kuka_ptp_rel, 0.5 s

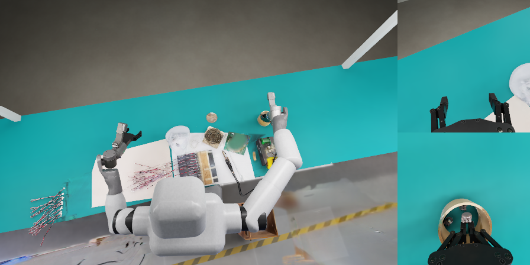R joints 83 42 -124 -39 107 42 2, 588 -504 57, 35 -15 -92, -4 -99 15, 5. L joints 7 26 -19 -116 -10 56 -33, 469 337 170, 79 -21 -58, -26 -96 -1, 72. Camera 55 -49 1254, 34 0 -94, -3 -100 -1

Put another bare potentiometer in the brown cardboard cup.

R: PTP_REL {A1 -3.02, A2 -3.23, A3 -0.28, A4 6.28, A5 -0.54, A6 -0.59, A7 3.52}
R: GRIP(0.0)
